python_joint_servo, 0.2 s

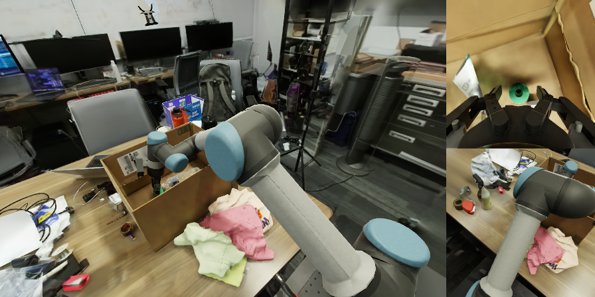R joints -188 -35 68 -131 -77 -63, 829 76 70, 17 21 -96, 83 -56 3, 72. Camera 170 406 765, 48 -65 -59, -83 -56 -5
arm.servo_j([-3.282, -0.618, 1.190, -2.293, -1.341, -1.104])
arm.gripper.move(0.072)

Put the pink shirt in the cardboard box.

arm.servo_j([-3.283, -0.623, 1.191, -2.294, -1.342, -1.104])
